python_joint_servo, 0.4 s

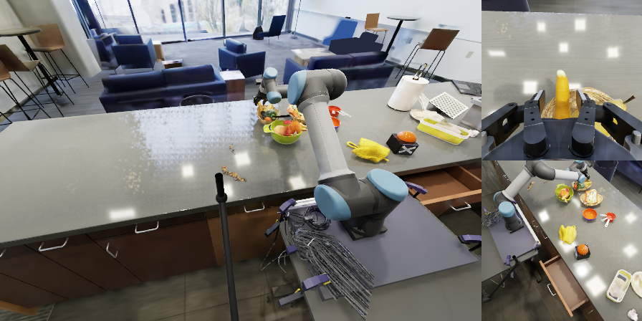R joints -182 -32 58 -146 -89 -2, 927 109 91, 49 0 -87, 0 -100 0, 45. Camera -269 543 721, 71 -17 -68, -24 -97 0
arm.servo_j([-3.173, -0.550, 1.005, -2.545, -1.557, -0.032])
arm.gripper.move(0.045)

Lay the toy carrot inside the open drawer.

arm.servo_j([-3.177, -0.528, 0.982, -2.545, -1.555, -0.035])
arm.gripper.move(0.005)
